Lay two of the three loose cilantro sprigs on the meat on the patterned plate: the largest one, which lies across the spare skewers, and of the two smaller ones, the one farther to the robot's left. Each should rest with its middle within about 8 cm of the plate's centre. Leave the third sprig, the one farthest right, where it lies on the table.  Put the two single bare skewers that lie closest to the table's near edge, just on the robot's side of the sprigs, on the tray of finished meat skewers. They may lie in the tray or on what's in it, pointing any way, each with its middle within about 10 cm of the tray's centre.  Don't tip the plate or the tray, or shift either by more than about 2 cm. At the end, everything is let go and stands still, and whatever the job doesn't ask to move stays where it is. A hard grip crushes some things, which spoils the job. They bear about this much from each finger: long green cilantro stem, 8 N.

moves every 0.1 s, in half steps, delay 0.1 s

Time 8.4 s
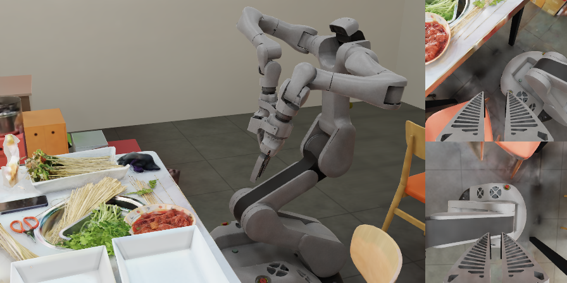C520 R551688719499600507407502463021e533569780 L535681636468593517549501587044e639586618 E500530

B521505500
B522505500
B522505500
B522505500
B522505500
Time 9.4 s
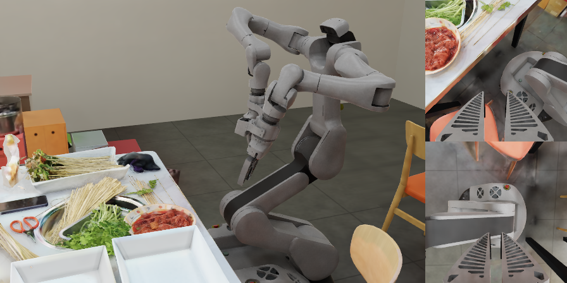C520 R539688713499600507407502463021e522569774 L524681630468593517549501587044e627586612 E500530

B522505500
B522505500
B521505500
B521505500
B521505500
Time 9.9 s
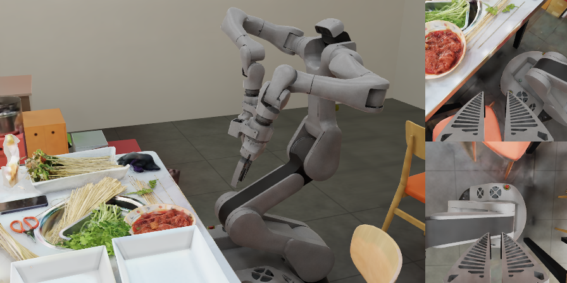C520 R534688710499600507407502463021e516569771 L518681627468593517549501587044e622586609 E500530

B522505500
B522506500
B522506500
B522506500
B522505500
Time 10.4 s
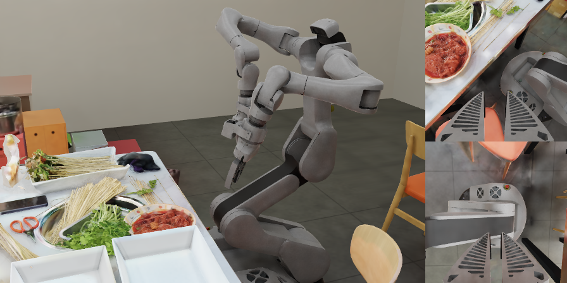C520 R528688707499600507407502463021e511569768 L512681624468593517549501587044e616586606 E500530

B522505500
B522505500
B522505500
B522505500
B521505500
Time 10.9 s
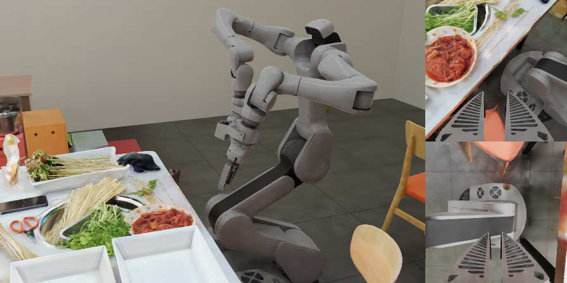C520 R523688704499600507407502463021e505569765 L507681621468593517549501587044e610586603 E500530

B521505500
B521505500
B522505500
B522505500
B522505500
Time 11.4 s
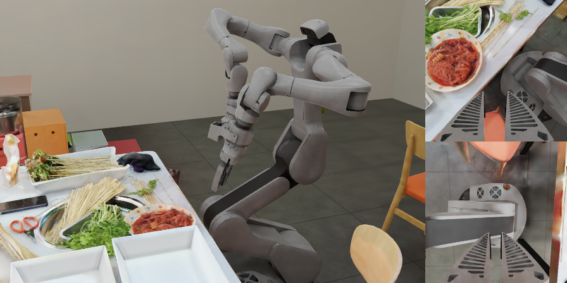C520 R517688701499600507407502463021e499569762 L501681618468593517549501587044e605586600 E500530

B522505500
B522505500
B522505500
B522505500
B522505500
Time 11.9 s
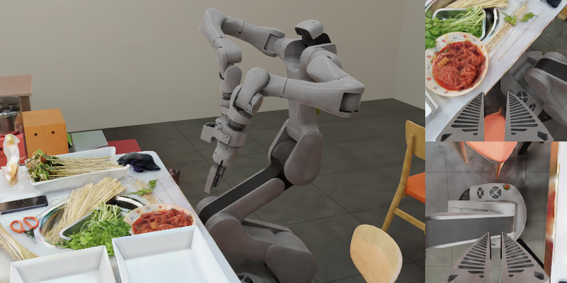C520 R511688698499600507407502463021e494569759 L495681615468593517549501587044e599586597 E500530

B521506500
B521506500
B521506500
B522505500
B522505500
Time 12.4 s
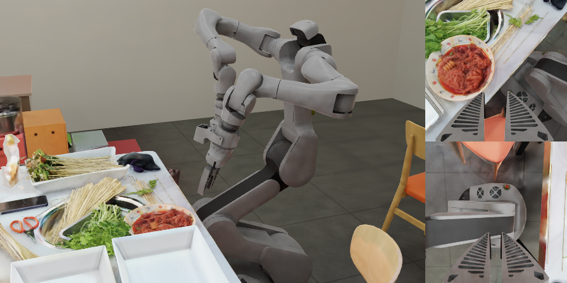C520 R506688695499600507407502463021e488569756 L490681612468593517549501587044e594586594 E500530

B522505500
B522505500
B522505500
B522505500
B522505500
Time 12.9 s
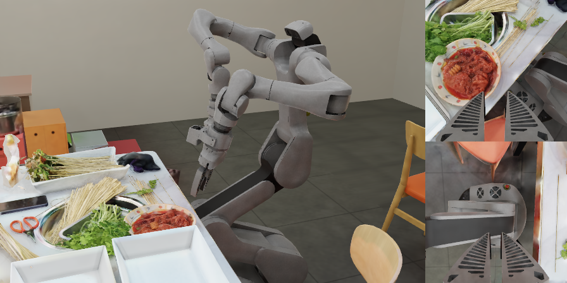C520 R500688692499600507407502464021e482569753 L484681609468593517549501587044e588586591 E500530

B522505500
B522505500
B521505500
B521505500
B521505500
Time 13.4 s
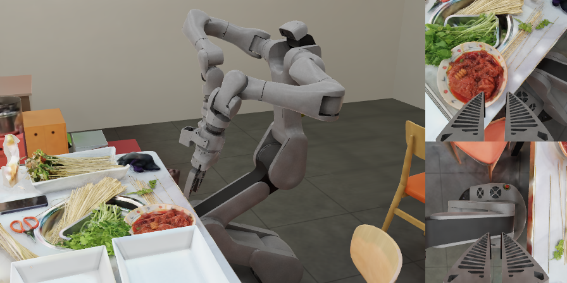C520 R494688689499600507407502464021e477569750 L479681606468593517549501587044e582586588 E500530

B522505500
B522505500
B522505500
B522505500
B522505500
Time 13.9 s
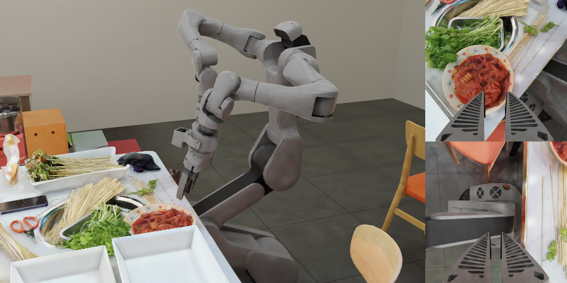C520 R489688686499600507407502464021e471569748 L473681603468593517549501587044e577586585 E500530

B522505500
B522506500
B522506500
B522506500
B521505500
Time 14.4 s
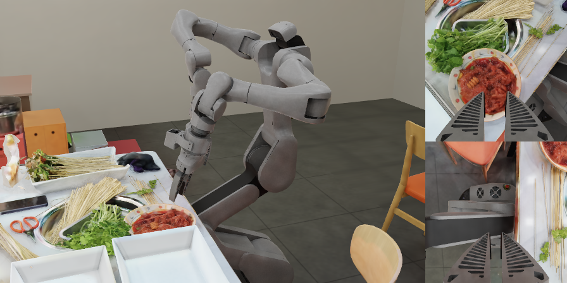C520 R483688683499600507407502464021e466569744 L467681600468593517549501587044e571586582 E500530

B521505500
B521505500
B522505500
B522505500
B522505500
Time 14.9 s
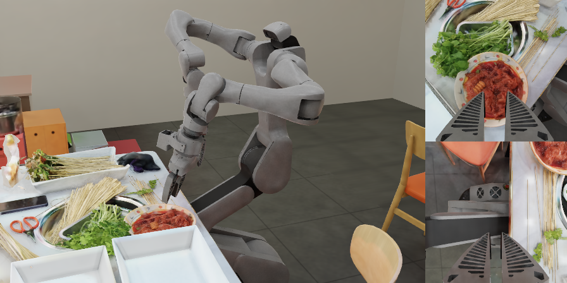C520 R478688680499600507407502464021e460569741 L462681597468593517549501587044e566586579 E500530

B522505500
B522505500
B522505500
B522505500
B522505500
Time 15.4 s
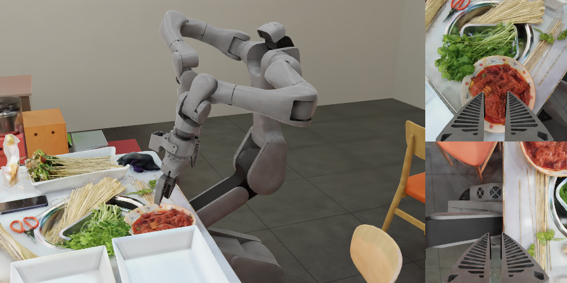C520 R472688677499600507407502464021e454569739 L456681594468593517549501587044e560586576 E500530

B522505500
B522505500
B521505500
B521505500
B517505500
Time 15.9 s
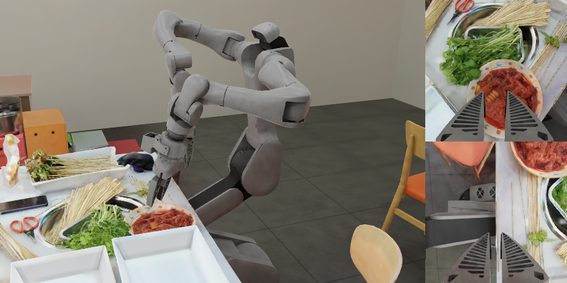C520 R466688674499600507407502464021e449569736 L450681591468593517549501587044e554586573 E500530

B512504500
B507503500
hold
hold
hold
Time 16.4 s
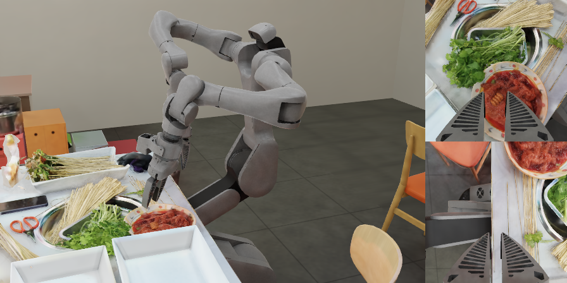C520 R463688673499600507407502464021e446569734 L448681589468593517549501587044e551586572 E500530

hold
R499516502
R501532502
R503554505e500508492
R503560503e501508490
R501538496
R499532498499498502494
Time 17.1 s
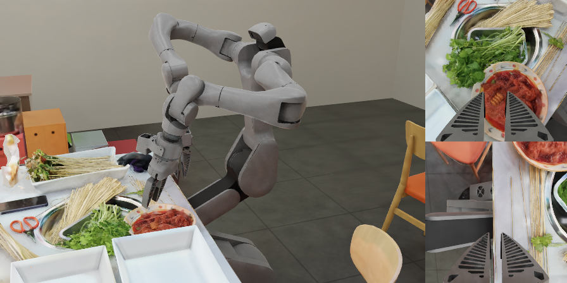C520 R465698674500600508407503464021e446571733 L448681589468593517549501587044e551586572 E500530

R498536501500498500494
R500536500
R502530501e499506496
R498522499e502500494
R495514496
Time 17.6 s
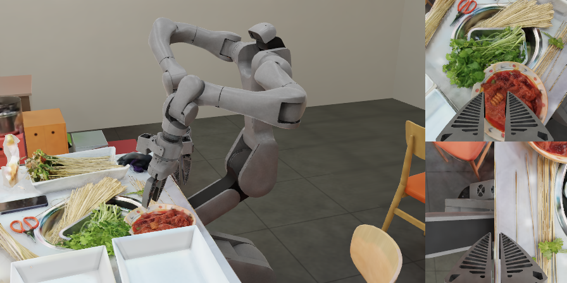C520 R465705675500600508407503463015e445575732 L448681589468593517549501587044e551586572 E500530

R497514497
R498516499
R496516499
R494516498
R495514496
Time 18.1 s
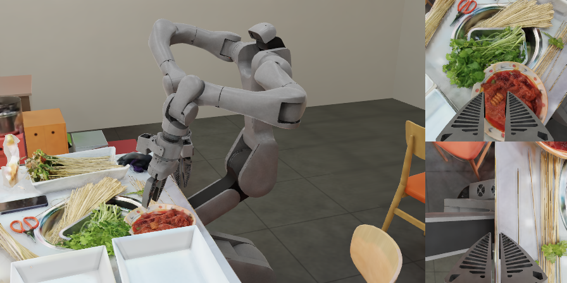C520 R466708675500600508407503463015e445576731 L448681589468593517549501587044e551586572 E500530

R497508497
R495504496
R494504498
R496504499
R496502499
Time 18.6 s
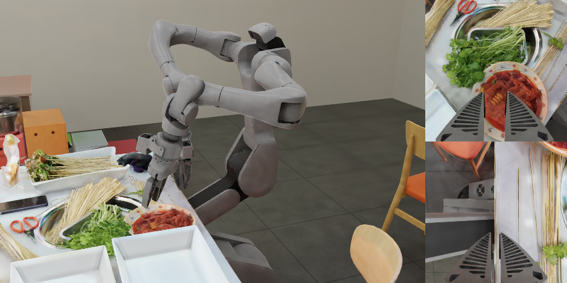C520 R466709675500600508407503463015e445577731 L448681589468593517549501587044e551586572 E500530

R496502499
hold
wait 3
R498504499
R498506499
R499510498500498500500
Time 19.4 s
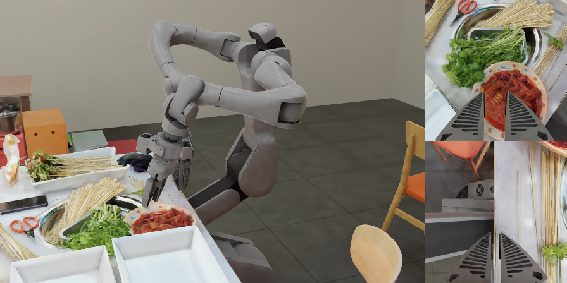C520 R465710675500600508407503463015e445578731 L448681589468593517549501587044e551586572 E500530

R499512498
R502512501
R504510501
R504508499500500500495
R502506499500500500495
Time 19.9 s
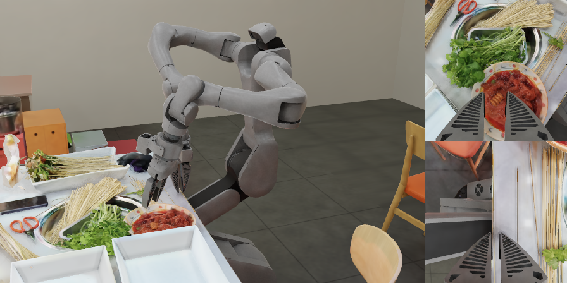C520 R464713675499600507407502462014e445579731 L448681589468593517549501587044e551586572 E500530

R502504501
R502504501
R502504501
hold
R502502501
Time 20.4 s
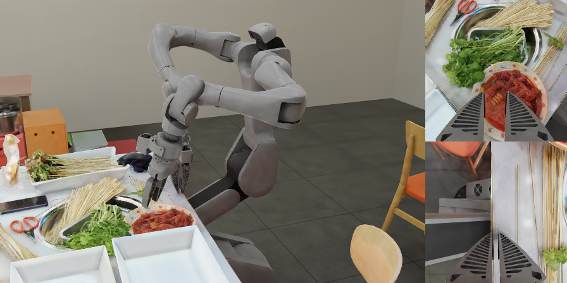C520 R464713674499600507407502462010e445580730 L448681589468593517549501587044e551586572 E500530

R502504501
R502504501501500498495
R502502501500500500495
R498502499500500500495
R494502498
R494502498
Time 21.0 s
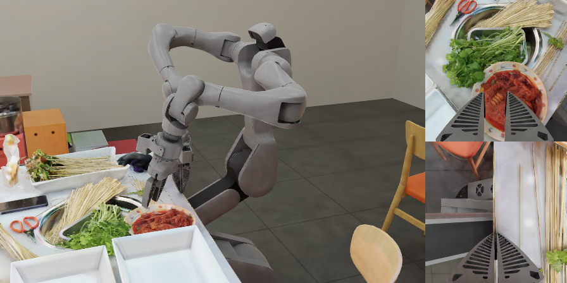C520 R465714675500600508407503463001e445580730 L448681589468593517549501587044e551586572 E500530

R494502498
R494502498499500502508
R494502498
R494502498
R494502498
R494502498
R494502498
R494502498
R494502498
R494502498
R494502498
R496502499
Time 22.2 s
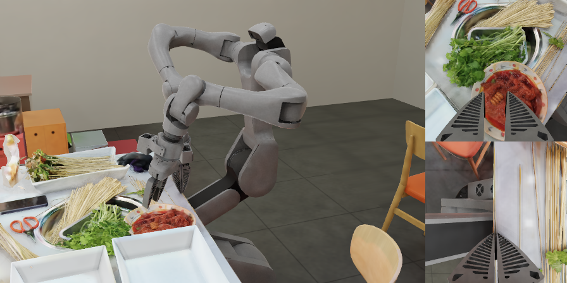C520 R465714675500600508408503462000e445580730 L448681589468593516548501588044e552586572 E500530

R497502497 B502501494
R497502497 B502501493
R497502497 B502501492
R497502497 B502501491
R497502497 B502501490
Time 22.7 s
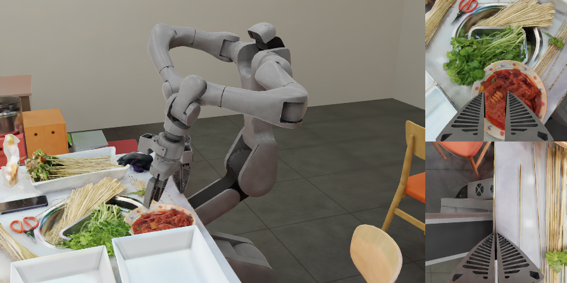C520 R465714675500600508408503461000e445580730 L449681589468593516548501588044e553586573 E500530

R497502497 B502501490
R497502497 B502501489
R497502497 B502501489
R491500495 B502501489
R487496494 B502501489
R478488491 B502501489
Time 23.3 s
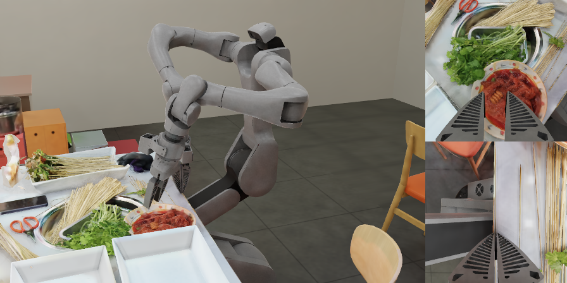C520 R465714675500600508408503461000e444580730 L449681589468593516547501588044e553586573 E500530

R470480490 B502501489
R473468498 B502501493
R475460500
R478462504
R484466505
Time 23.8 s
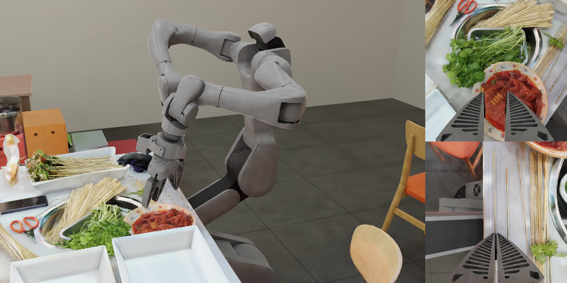C520 R459708674500600507407502463000e445576732 L448681589468593517549501587044e551586572 E500530

R493478504
R496490501
R500496500
R500496500
R502496501
R502496501
hold
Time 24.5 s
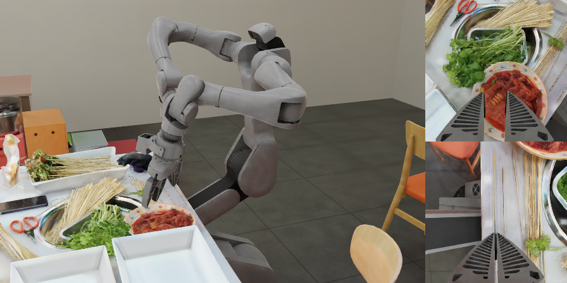C520 R457706674499600507407502463000e445574733 L448681589468593517549501587044e551586572 E500530

hold
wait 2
R494486506
R488472513
R472456523
R462446528
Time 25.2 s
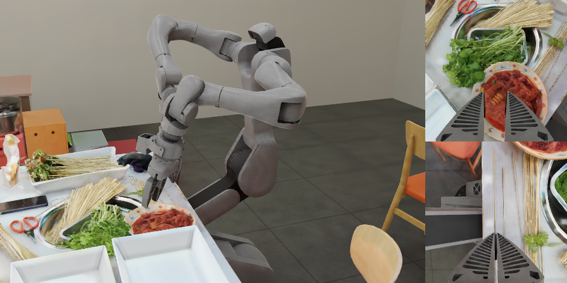C520 R456702676500600508407503463000e445571736 L448681589468593517549501587044e551586572 E500530

R469464518
R461472517497510503500
R449472524495520503500
R451474525496520501500
R446484527496524501500
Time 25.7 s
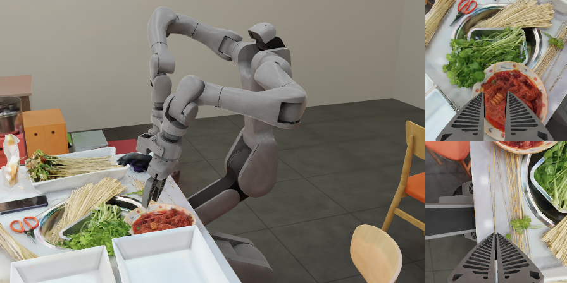C520 R447693681499600505405501469000e445565746 L448681589468593517549501587044e551586572 E500530

R439490529496532501500e501490544
R445494523497526503500e503490532
R443490514494524505500 L498502514501504498500
R437492521493530502500 L496504526499506498500
R444494518494526500500 L494502527
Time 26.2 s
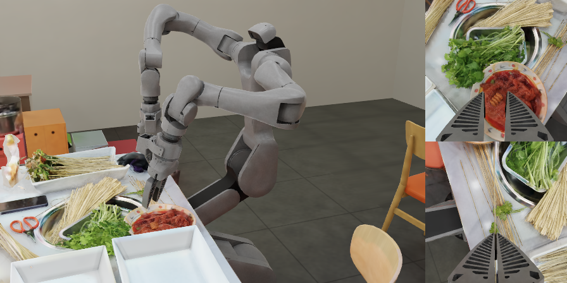C520 R435690688498600502400499491000e445564755 L448681591469594517550501587044e550586571 E500530

R445494517493526502500 L495502538496510499500
R437492521493530502500 L494504555495514496500
R444494518495526503500 L493502550497514497500
R449494516495524503500 L478482550496514501500
R446494519496524501500 L485494564492518498500
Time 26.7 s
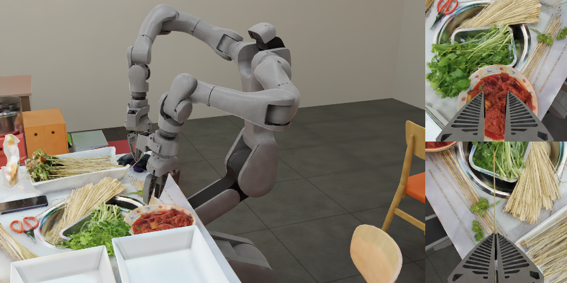C520 R422688693497600498401497513000e445565762 L448685601475595517558500582044e543586571 E500530

R442494520495526503500 L471478568493518502500
R445494521496526501500 L464472564493518504500
R444494520495526503500 L476486570492520500500
R443494522495528503500 L476486572492520500500
R464498514496518501500 L478484545496514501500
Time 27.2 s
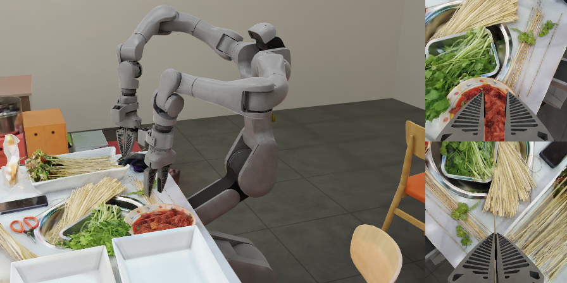C520 R410686697495600495406497534000e446566766 L447686619482597515570502572044e528578574 E500530

R460498513496516501500 L482492547496514499500
R453498517496522501500 L488502561495516496500
R445498521495526503500 L489502576493520496500
R464500516498518501500 L488496546494512498500
R464500516498518501500 L487498548496512499500
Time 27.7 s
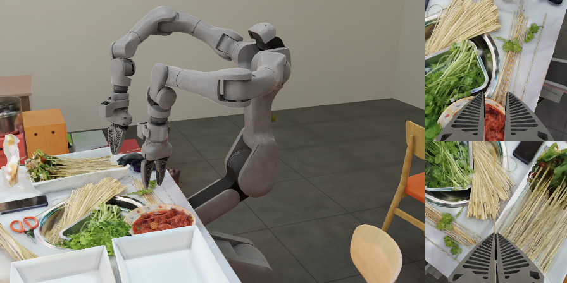C520 R400684701492599493413497550000e446567769 L444686633486598513579503561044e513573580 E500530

R454500519496522501500 L492504560495516496500e440472545
R445498523496526501500 L496506576494520494500e427468559
R464500516498518501500 L485494550496514499500
R463502518498516501500 L489498551496514499500
R454500519496522501500 L490504562493516496500
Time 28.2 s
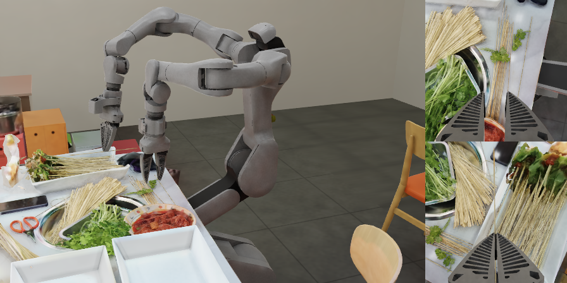C520 R391683704490599491422498563000e446568770 L443687646491599510586503551044e500567590 E500530

R442498524495526503500 L492508575494518494500e435466583
R464502516498516501500 L499506552497512495500e460460561
R464504516498518501500 L486498552496514499500
R456502520498524501500 L489506564493518496500
R444500525497526503500 L490514574491524495500
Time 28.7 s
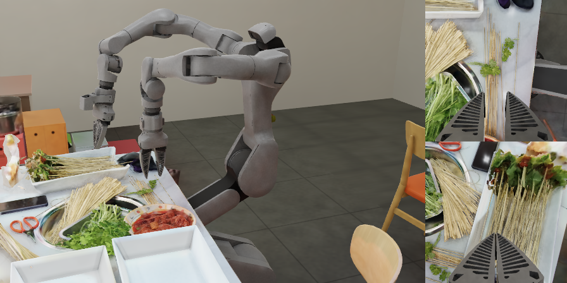C520 R382681707487599489434500575000e446569770 L442689659496600506592501540044e490562605 E500530

R464504516498516501500 L494510548495516496500e473470575
R466514517498516501500 L494518548498510499500e479476569
R461520519498520501500 L486520559498508499500
R454522521498522501500 L491528564496508499500
R471516514498514499500e494526494 L496520541
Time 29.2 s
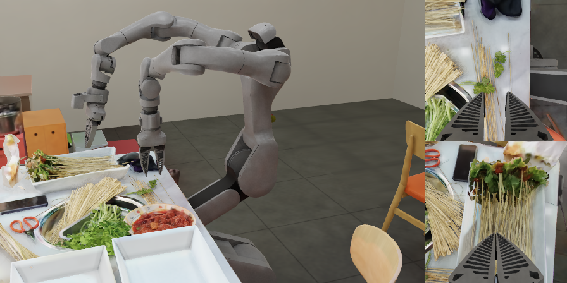C520 R372682710484598489448501585000e445573768 L440694673499600502596500529044e482560623 E500530

R478526512500506500500 L498522529e492492546
R481536515 L499526525e494490546
R481538513 L491522529
R485530508 L493518523
R489522507 L499518516
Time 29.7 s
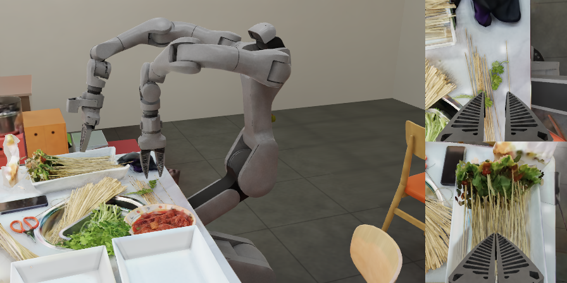C520 R367688713484598488452502587000e443578766 L439699680499600501596500528044e479561633 E500530

R492520506 L500516513e499494525
R492518506 L501514511e500490527
R493518504 L494506513
R493518504 L495508511
R491518503 L497512510
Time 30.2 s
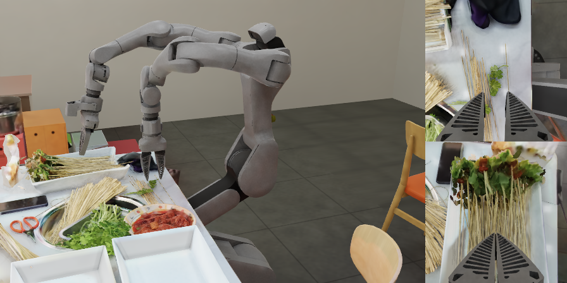C520 R366692713484598489451502587000e443581765 L439703682500600501596500528044e479561638 E500530

R490516505 L499512510
R493512504 L500508506e500496513
R494508505 L499504502e501492509
R495506503 L495498503
R494504505
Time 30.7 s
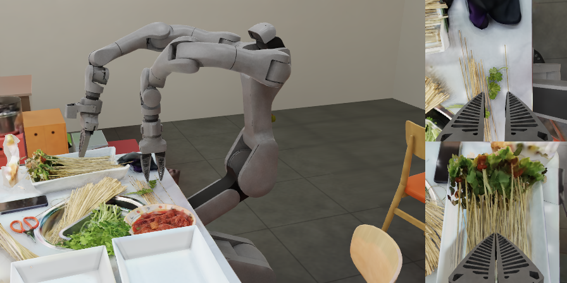C520 R365693714484598488451502587000e443582764 L440705684500600501596500528044e478562640 E500530

R494504505
R494504505
R497504503
R499504504
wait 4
R510500495502498499514 L500506500
R520500489504494495507 L499514502
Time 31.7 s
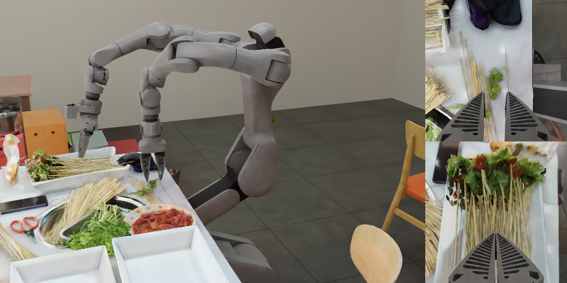C520 R364694714483598489451502587002e443582763 L439704684500600501596500528044e478562641 E500530

R534500483505490491506 L499522502
R541500483507486490500 L499526502
R546502479508482488512 L500522500
R546502481508482488511 L498518499
R534504485507488492506 L496512499
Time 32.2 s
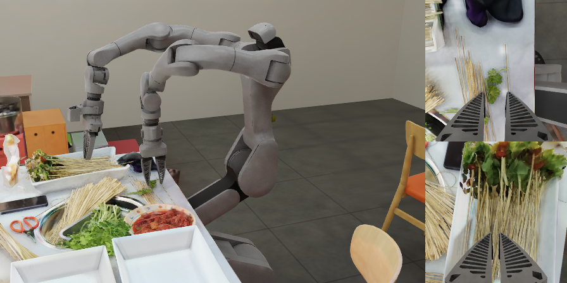C520 R373694710492599492442501581015e442582758 L440709684500600502596499528044e478564641 E500530

R526506489506490494500 L494508498500502500495
R526508491504490493500 L494504498500502500495
R526508491504492493500 L496504499500500500495
R521508494504494495500 L496504499
R514506496503496497500 L499502498
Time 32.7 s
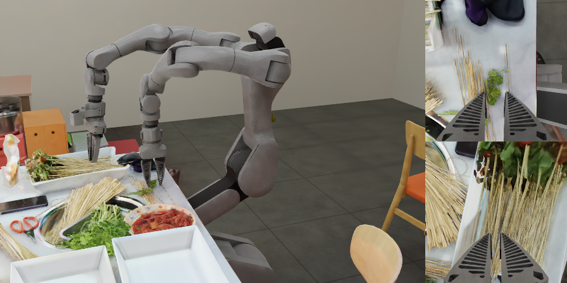C520 R379695708497600496435501576018e442582752 L440710684501600502596499528038e477565642 E500530

R513506498501496496500e500490485 L499502498499502502495
R513506498502496494500e501488484 L499502498499502502495e500494506
R510498482 L498502499500500500495e502494507
R509500484501496498500 L499500502500500500495
R507500490
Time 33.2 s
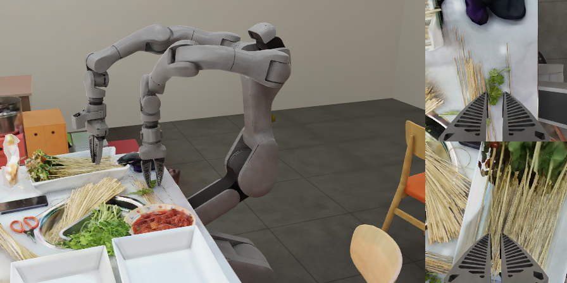C520 R381697708500600498433502574018e442581749 L439711684500600502596500528030e477565642 E500530

R504500495 L502500501500500500495
R504500501 L504502501500500500495
R503500503 L502500501500500500495
R503500503 L500500500500500500508
Re501490498
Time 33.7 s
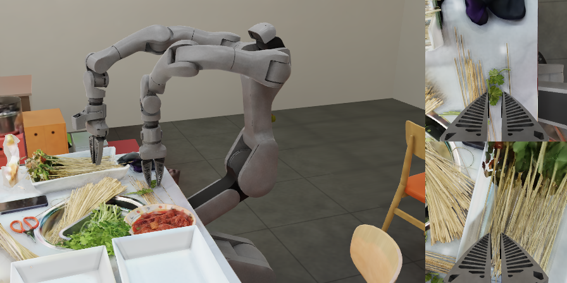C520 R382697707501600498432502573018e442581748 L439711684500600502596500528027e477565642 E500530

Re501490498
R498494485
R500498492
R501500496
hold
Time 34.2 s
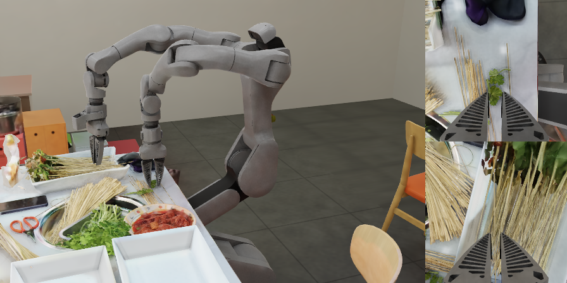C520 R382697707501600498432502573018e442581748 L439711684500600502596500528027e477565642 E500530

hold
hold
hold
hold
hold
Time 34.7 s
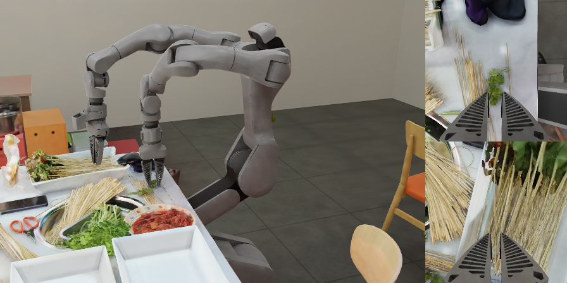C520 R382697707501600498432502574018e442580748 L439711684500600502596500528027e477565642 E500530

R500508500
R500516500
R502522501500500500496
R502524501
R504520501
R501518502
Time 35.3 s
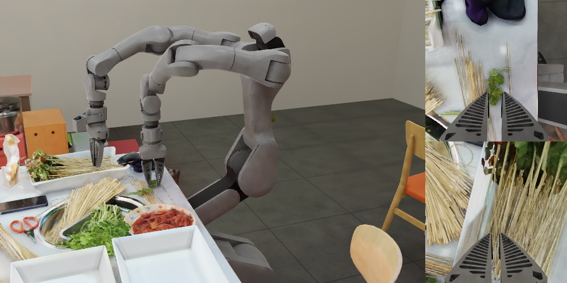C520 R382700707501600498432502573014e442582748 L439711684500600502596500528027e477565642 E500530

R501516502
R502514501
R500512500
R499510502e501498490
R499510502500500500495e500496492
